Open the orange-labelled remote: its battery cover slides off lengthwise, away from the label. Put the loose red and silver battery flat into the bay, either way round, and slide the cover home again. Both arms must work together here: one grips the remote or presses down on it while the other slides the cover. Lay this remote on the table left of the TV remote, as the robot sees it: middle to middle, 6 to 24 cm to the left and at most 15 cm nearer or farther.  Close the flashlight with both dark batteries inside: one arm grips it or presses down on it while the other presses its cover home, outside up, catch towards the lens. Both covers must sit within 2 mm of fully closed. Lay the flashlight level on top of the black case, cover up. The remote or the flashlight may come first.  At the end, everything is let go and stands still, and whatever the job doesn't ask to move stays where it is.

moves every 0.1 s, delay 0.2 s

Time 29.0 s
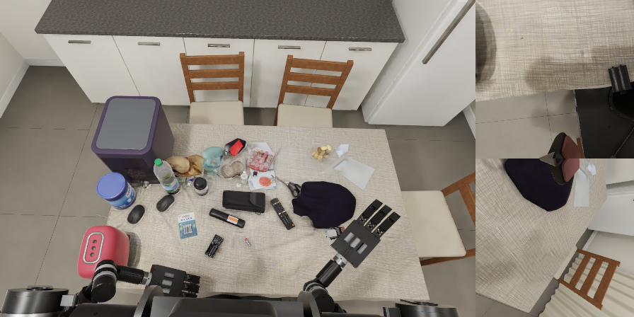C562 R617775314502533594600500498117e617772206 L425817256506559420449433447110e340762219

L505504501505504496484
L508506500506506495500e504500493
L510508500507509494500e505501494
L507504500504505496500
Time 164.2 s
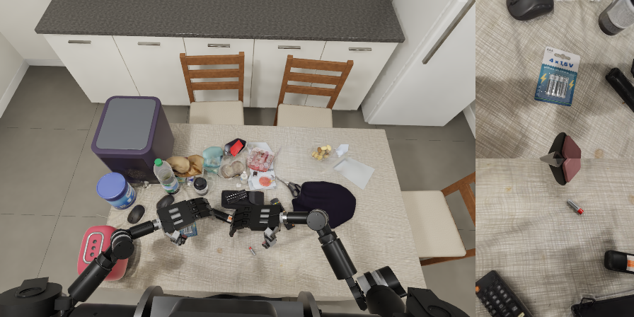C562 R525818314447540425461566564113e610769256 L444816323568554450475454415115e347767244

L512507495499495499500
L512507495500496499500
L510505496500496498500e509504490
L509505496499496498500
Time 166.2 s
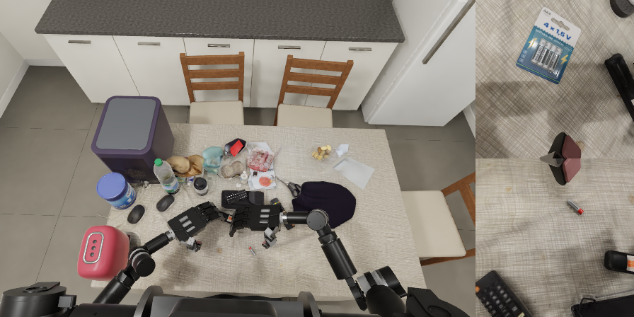C562 R525818314447540425460566564113e610769256 L458824318579549463488453413115e364772229

L501501500
L501501499499499500500
L502501499
L502501499500499500500
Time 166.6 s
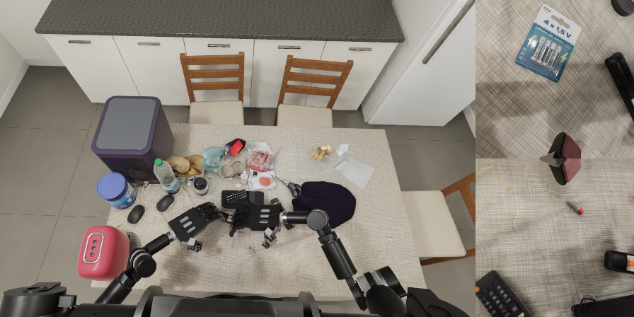C562 R525818314447540425460566564113e610769256 L459825318579548463489452413115e365773228

L501501500
L502500500500498499500
L502500499
L502501499
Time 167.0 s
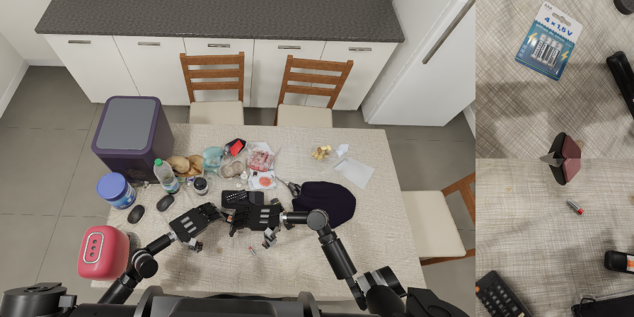C562 R525818314447540425460566564113e610769256 L459825318580548464490452413115e367773227

hold
hold
hold
hold
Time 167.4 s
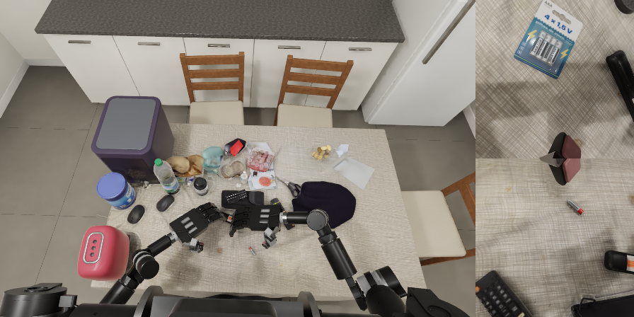C562 R525818314447540425460566564113e610769256 L460825317580548465491452413115e368773226

R499506499 L499506500
R499512499 L499512499
R500509499 L500509499
R500509499 L500509500
R499512499 L499512500
R499508499 L499508500
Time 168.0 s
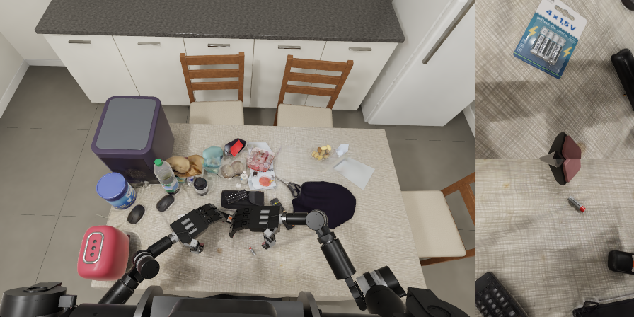C562 R524822314447540425460566564113e610769256 L460829317581548465491452413115e366773228

R500507499 L500506500
R500510500 L500507500
R505508498 L505506498
R511505496 L510505496
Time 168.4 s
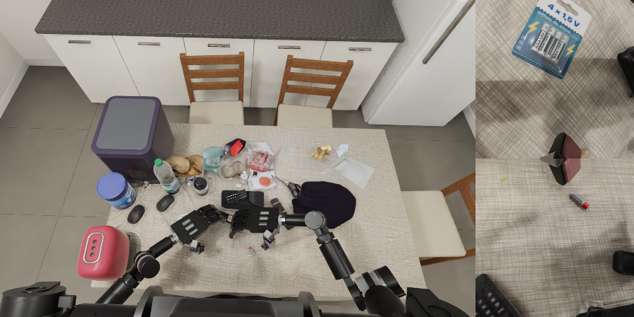C562 R524825313447540425460566564113e609769256 L460832317581548465491452413115e364773230

R513503496 L513502495
R513501496 L514501495
R513501496 L513500495
R509501497 L508500496
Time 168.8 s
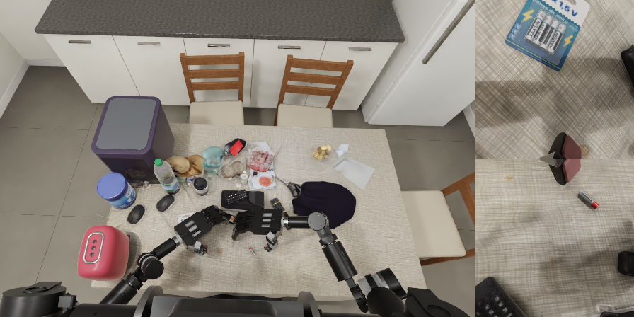C562 R528828312447540425460566564113e612769254 L464834316580548465491452413115e367773229

R509500497 L509500496
R512500497 L512500496
R513500497 L513500495
R509500498 L509500496
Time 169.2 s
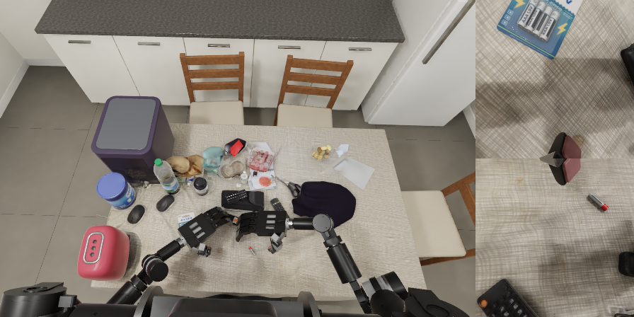C562 R533828310447540425460566564113e615770252 L468834314580548465491452413115e372774227

R509501497 L509500496
R512501496 L511500496
R513500496 L513500496
R509500498 L509500497
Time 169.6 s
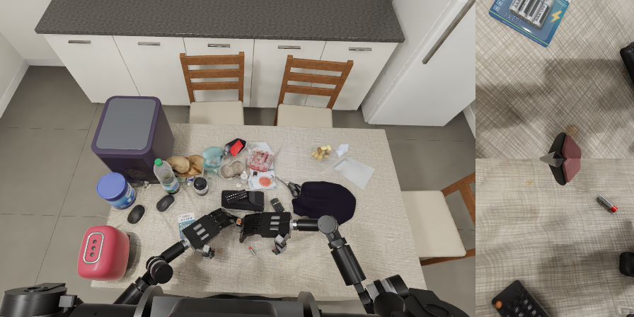C562 R537828308447540425460566564113e618770250 L473834312580548465491452413115e377774225

R509501498 L508499497499499501500
R512500497 L511499497
R514500497500499500500e514498499 L513498496499500500500
R509501498e511498501 L508499497
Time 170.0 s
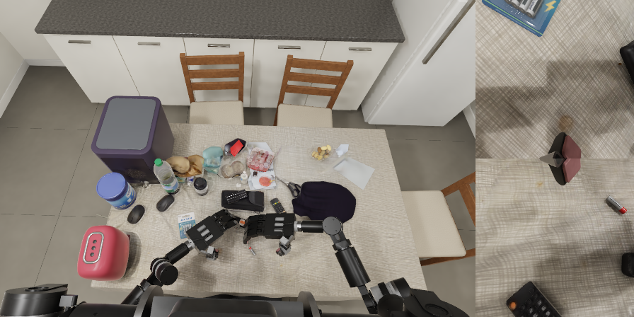C562 R542828307447540425460566564113e621770248 L477834311580549466492452413115e383774223

R509501499 L508499498499501501500
R510500498 L510498497
R511500498 L510498497499500501500
R510500498 L508499498
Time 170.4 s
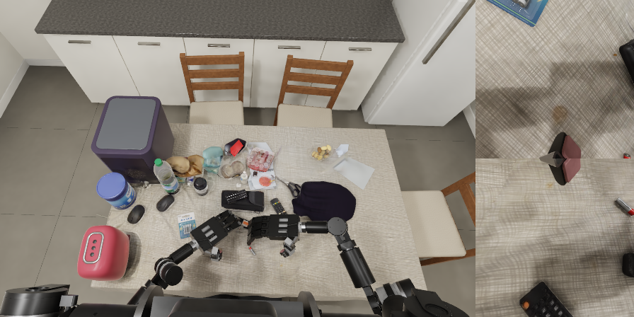C562 R546828306447540425460566563113e625769247 L481833309579549464492451413115e388773221

R506500498 L506499499
R506501499 L505499498499501501500
R507501499 L506499498
R507500499 L507499499
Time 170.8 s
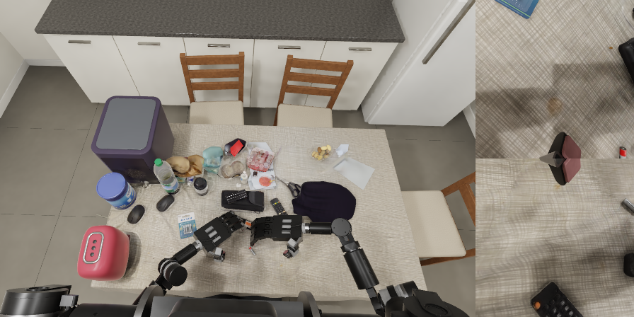C562 R549828305447540425460566563113e628769246 L484833308578550463492450414115e393773220

R506500498 L506499499499500500500
R506500499 L505499498
R505500499 L504499498
R504500499500499500500 L504499499499500501500
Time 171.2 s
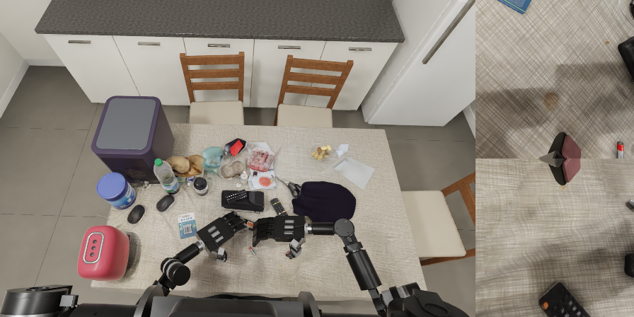C562 R552828304447540425460566563113e629769245 L487832308578550462492449415115e397772220

R504500499 L504500499
R503500500 L502500499
R503500500 L502500499
R503500500 L503500499
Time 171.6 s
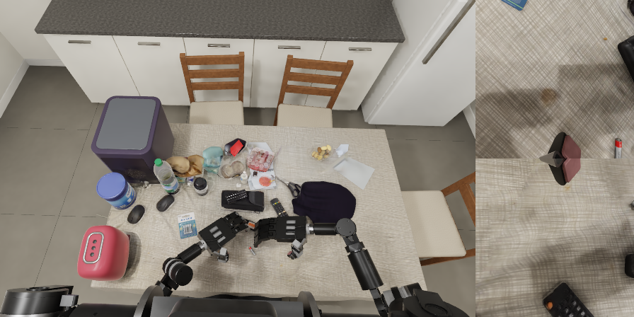C562 R554828304448540424459566563113e630769245 L489832307577551462492448415115e400772219

R503501500 L503499499
R503501499 L502499499
R503500499 L502500500
R503500500 L502500500499500501500
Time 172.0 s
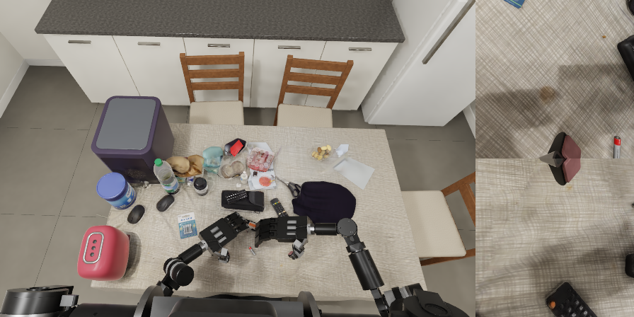C562 R555828304448540424459566563113e631769245 L490832307577551462492448415115e401771219

R503500500 L502500499
R502500499 L502500499
R502500499 L502500499
R503500500 L502500499
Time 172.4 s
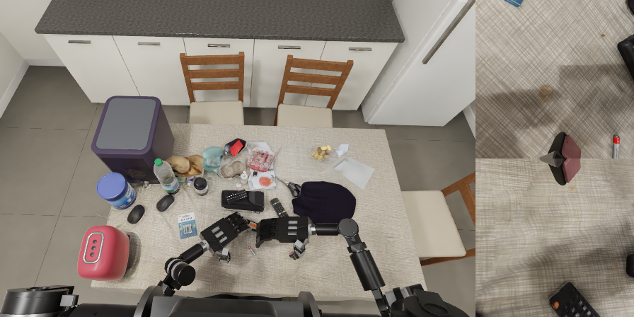C562 R556828303448540424459566563113e632768244 L490832307577551461493447415115e402771218

R503500500 L502500499
R503500500 L502499500
R503500500 L502499500
L502500499
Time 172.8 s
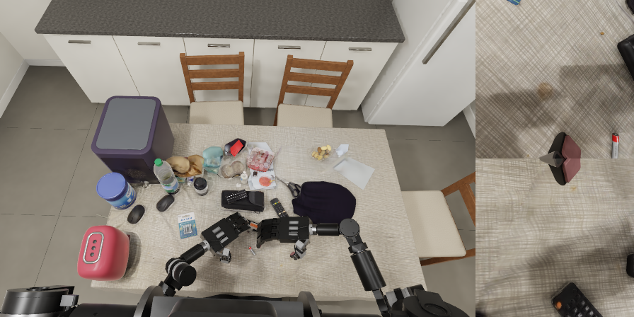C562 R557828303448540424459566563113e632768244 L491832306577551461493447415115e403771218

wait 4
R500501500 L500501500
R500502499 L499501500
L494501502
L490502504
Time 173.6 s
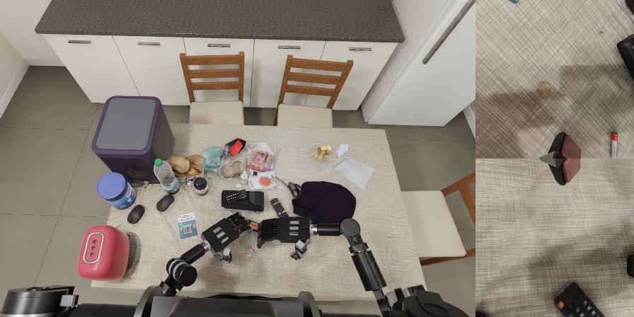C562 R557828303448540424459566563113e633768244 L492832306577551461493447415115e404770218

L493502503
L493501503
L491501504501499500500
L490501504
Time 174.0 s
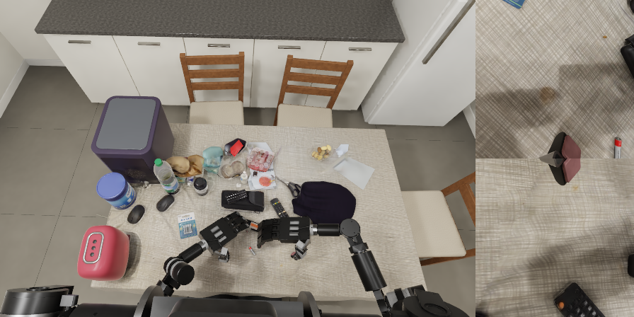C562 R557828303448540424459566563113e633768244 L489832307577551461492447416115e401771219

L492501503
L495501502
L495500502500499499500
L494500502
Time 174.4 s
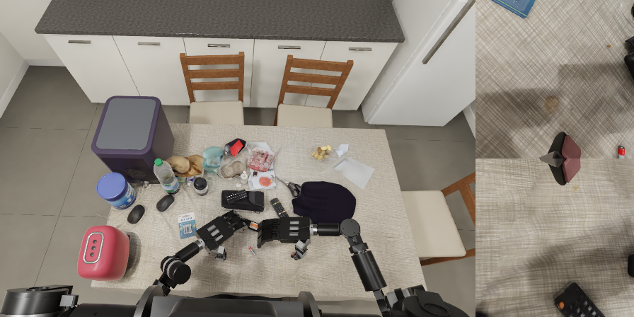C562 R557828303448540424459566563113e633768244 L486832309577551462493448415115e398772220

L494501502
L494501502
L495501502
L496501502
